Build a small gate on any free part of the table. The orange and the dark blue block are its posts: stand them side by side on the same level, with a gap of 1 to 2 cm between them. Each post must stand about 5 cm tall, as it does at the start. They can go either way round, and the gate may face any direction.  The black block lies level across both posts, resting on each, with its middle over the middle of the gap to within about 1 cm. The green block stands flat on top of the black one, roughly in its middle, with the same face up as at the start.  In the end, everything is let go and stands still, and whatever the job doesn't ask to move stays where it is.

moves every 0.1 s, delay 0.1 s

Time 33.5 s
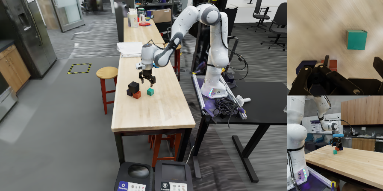C539 R509701523501600500579500439088e599561528

R519507505
R512500504
R510497504
R510497504
R510497503
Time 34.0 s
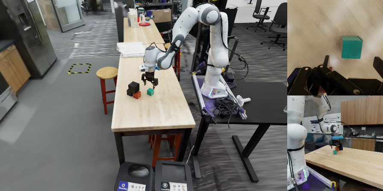C539 R512703523500600500579500439088e600561529

R508496502
R505496500
R502497499
hold
hold
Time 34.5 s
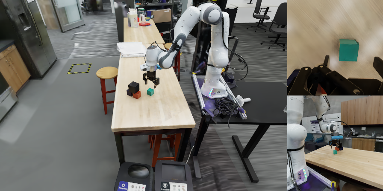C539 R514702524500600500580501440088e602560529

R499502499
R499502499
R499502499
R499502500
R499502500
R499502500
R499502499
R499502499
R498511499
R498520499
R497529499
R497534500
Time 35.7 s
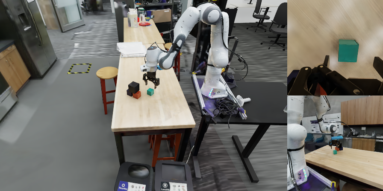C539 R514705523500600500580500440088e600561529

R497533501
R496529503
R495521503
R494515503
R493508503
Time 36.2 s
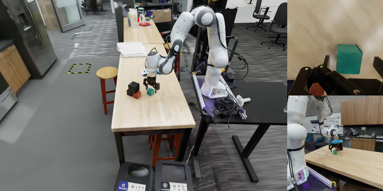C539 R515716523500600498580499440088e593565530

R493504503
R493501503
R493500502
R495500501502501500460
R497501500501500500460
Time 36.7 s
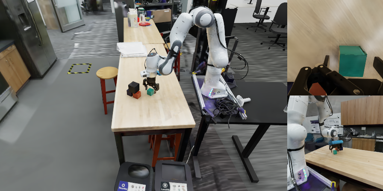C539 R514716524500600500580500440084e592566530

R499501499500500500460
R500501500500500499460
R501500501500500499460
R501500501500500500460
R501490500500500499460
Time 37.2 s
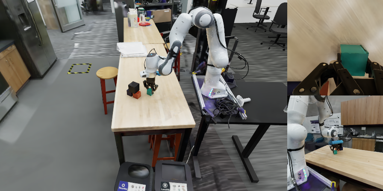C539 R513717524500600500580500440045e592566530

R501480500500500499460
R502461500500500499460
R504444500
R500425498
R496412496499499500490
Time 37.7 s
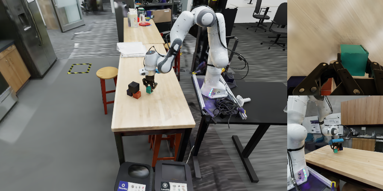C539 R511707525500600501579501439045e596563529

R483411493499497500490
R471415491498496499490
R455433488498496498490
R441450485497496498490
R437478484497496498490
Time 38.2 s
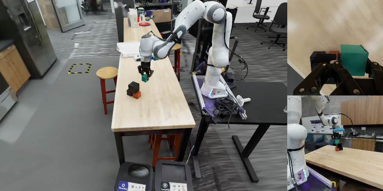C539 R498677523498600503580504440045e604559528

R435500484497496497490
R447519487497496496490
R457527490498496496490
R473521494499497497490
R485511496499497497490
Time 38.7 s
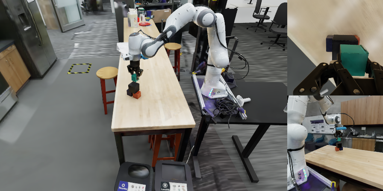C539 R480680520498600501581502442045e592566528

R494501497499498498490
R498495498
R501494498
R502495498
R502496498
